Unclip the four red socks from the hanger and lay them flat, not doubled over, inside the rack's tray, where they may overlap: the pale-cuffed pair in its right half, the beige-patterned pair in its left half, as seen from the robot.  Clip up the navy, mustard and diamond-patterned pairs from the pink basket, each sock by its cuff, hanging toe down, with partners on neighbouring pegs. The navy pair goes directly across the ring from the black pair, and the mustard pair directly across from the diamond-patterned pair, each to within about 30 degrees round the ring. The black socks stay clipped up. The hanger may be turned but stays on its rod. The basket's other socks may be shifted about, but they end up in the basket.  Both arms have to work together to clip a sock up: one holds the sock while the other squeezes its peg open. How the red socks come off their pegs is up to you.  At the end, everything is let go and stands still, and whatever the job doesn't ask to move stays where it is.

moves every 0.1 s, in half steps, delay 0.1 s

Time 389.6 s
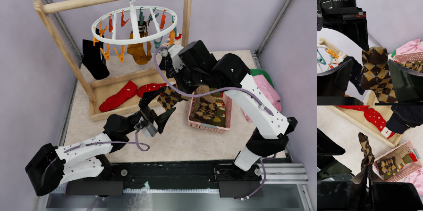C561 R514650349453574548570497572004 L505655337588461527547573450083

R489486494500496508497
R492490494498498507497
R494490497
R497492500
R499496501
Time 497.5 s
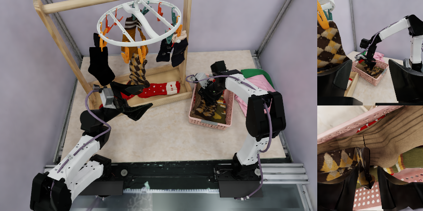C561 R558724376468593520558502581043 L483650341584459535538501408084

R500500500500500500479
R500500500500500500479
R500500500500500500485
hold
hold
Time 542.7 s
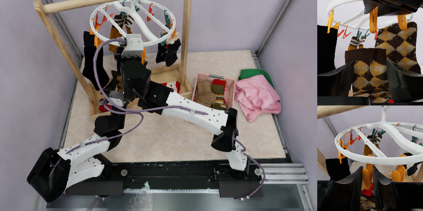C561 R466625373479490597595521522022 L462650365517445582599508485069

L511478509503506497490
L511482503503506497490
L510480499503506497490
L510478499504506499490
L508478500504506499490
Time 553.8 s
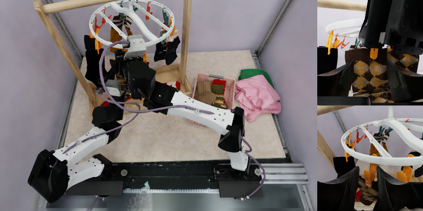C561 R464627373467490594591522535040 L463640368517443580598506483069

R500506500 L503508503
R499506501 L503508503
R499506501 L503508503
R499506501 L503506503
R497506500 L501506504
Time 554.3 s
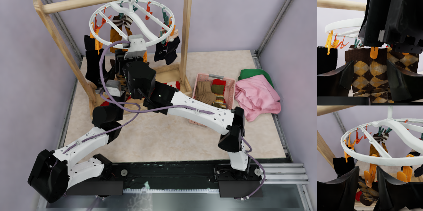C561 R465627373467490594591522534040 L464640368518443580598506483069

R497506500 L500504503
R497506500
R499506501
R497506500
R497506500
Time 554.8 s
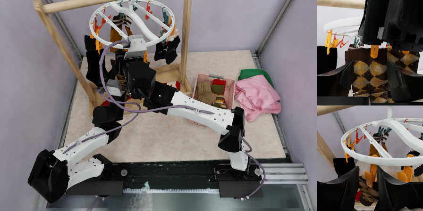C561 R465627373468490594592522534040 L464641369518444581598507483069

R497506500
R497506500
R499504501
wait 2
R499490496500500500509 L499492496
R497480494500500500509 L499484493
R499478496500500500507 L499486493501500499514
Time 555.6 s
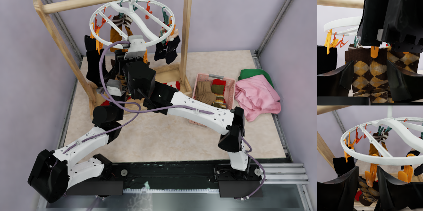C561 R465627373468490594592521534045 L464641369518444581598507483069

R500480497 L496484493501498499514
R496494498 L496482493504498499512
R492500500 L496482496
R492500500 L493480496504498496500
R492498500 L493480496504498496500
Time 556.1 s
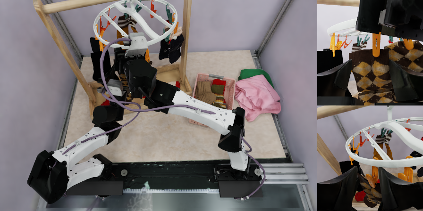C561 R466625373468490594592522533048 L464642369519446582598508482082

R492498500 L493480496504500496500
R492500500 L493480496504498496500
R496500501 L494482497
R506500480 L494500476499500499500
R517498460 L489518456493498498500
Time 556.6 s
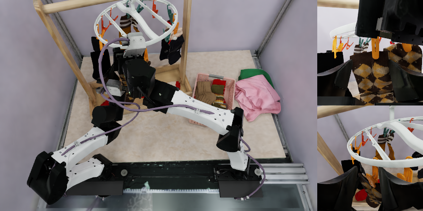C561 R465625372468490594592521533048 L464640368518444581598507483082

R526500440 L481538436486502502500
R535494426 L474560431479504504500
R560480427506500500511 L465578439467508509500
R579478435510500499511 L465588448460516513500
R578484452510502496508 L479590465457518516500
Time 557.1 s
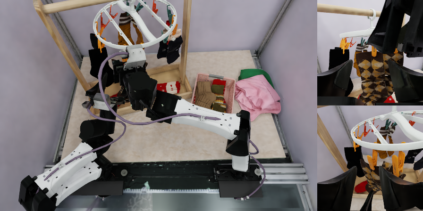C561 R468629361465492593592516536058 L456638351519444581598503479082

R582490456512500492515 L487600471453524517500
R576498456513500491515 L496606479451528518500
R572514454512498486511 L501602477451530518500
R555506465510498490500 L506572478463528510500
R549500470509498492514 L524556488470528506500
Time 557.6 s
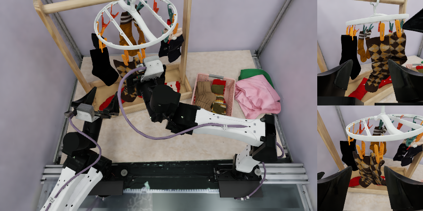C561 R481629353463489592592508538073 L446646342525458587597505474082

R543504476507498493514 L535548500476526503500
R540514476507498490511 L531538504482518501500
R538512476506498492500 L520522503489512500500
R532508478504498493500 L513512505492508497500
R529508481504498496500 L508508503494506497500
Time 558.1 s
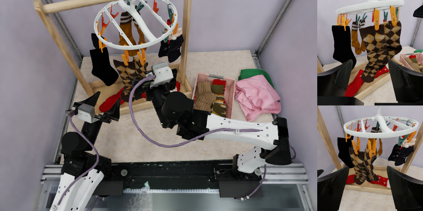C561 R487629350462487591592503539086 L449651342534467588594505466082

R526510484503498494500 L508506503497504497500
R525514485503498494500 L504504504
R523512484503498494500 L500502506
R520512487503500494500 L498502504
R516512488 L497500503
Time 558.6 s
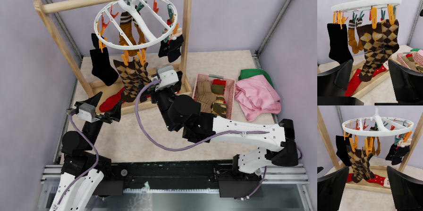C561 R491629347461487591592499540086 L450652342536469588593503463082

R512510492
R510512493
R509510495
R509510495
R507508496
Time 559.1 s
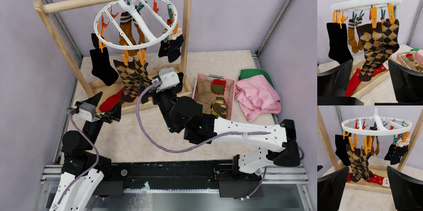C561 R492630347461487591592498539086 L450652342536469588593503463082

R506502497
hold
hold
hold
R497504500
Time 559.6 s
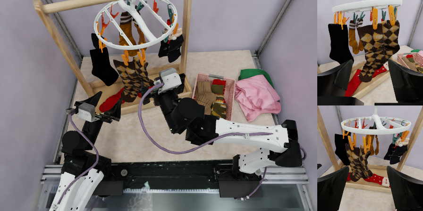C561 R493630346461486591592498539086 L450651342535468588593503464082

hold
L501504501
hold
hold
hold
hold
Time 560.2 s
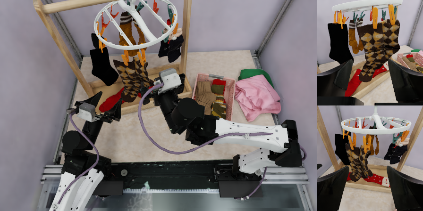C561 R493630346461486591592498539086 L450652342535468588593503464082

hold
hold
hold
hold
hold
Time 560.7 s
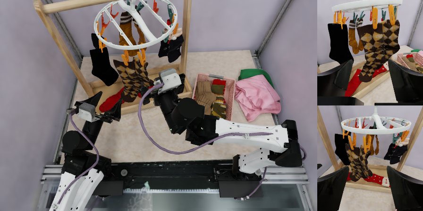C561 R493630346461486591592498539086 L450652342535468588593503464082

hold
hold
hold
hold
hold
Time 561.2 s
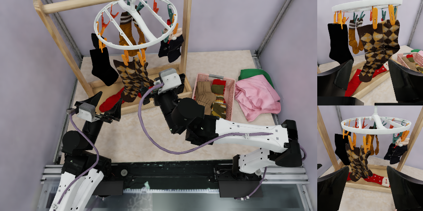C561 R493630346461486591592498539086 L450652342535468588593503464082

hold
hold
hold
hold
hold
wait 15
done
